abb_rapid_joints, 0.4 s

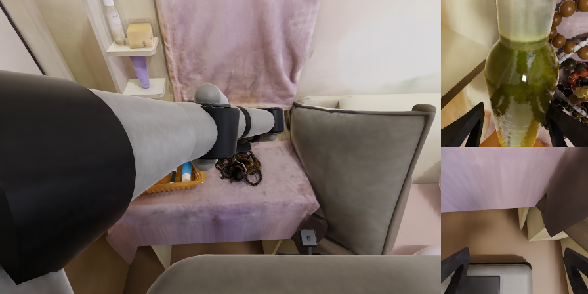R joints 57 32 -5 -136 13 28 16, 283 -163 -112, 67 -1 -74, -1 -100 0, 89. L joints -55 -20 -81 -29 11 65 -23, 593 39 38, 34 38 -86, -86 -25 -45, 58. Torso joints 586. Base. Camera 65 62 580, 70 0 -72, 0 -100 0
T_ROB_R: MoveAbsJ [57.3,32.0,-5.4,-136.0,12.7,27.8,16.2], vmax, fine, tool0;
T_ROB_R: g_MoveTo 89.4;
T_ROB_L: MoveAbsJ [-55.5,-19.6,-80.7,-28.8,11.2,64.8,-23.2], vmax, fine, tool0;
T_ROB_L: g_MoveTo 58.4;
Set_torso [585.6];
Set_base [0.0,0.0,0.0];

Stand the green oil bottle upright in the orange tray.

T_ROB_R: g_MoveTo 88.7;
T_ROB_L: MoveAbsJ [-55.3,-19.9,-80.5,-28.5,10.6,64.8,-23.5], vmax, fine, tool0;
T_ROB_L: g_MoveTo 59.4;
Set_base [-0.3,0.1,0.0];
